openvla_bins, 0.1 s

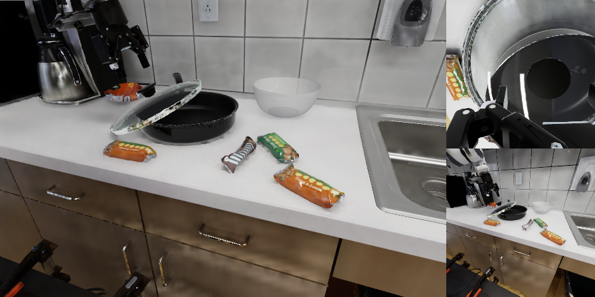R -225 -195 684, 33 86 40, 40 -51 76, 87. Camera 293, -2 -88 -47

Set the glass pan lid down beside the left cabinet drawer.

129 130 129 127 129 125 255
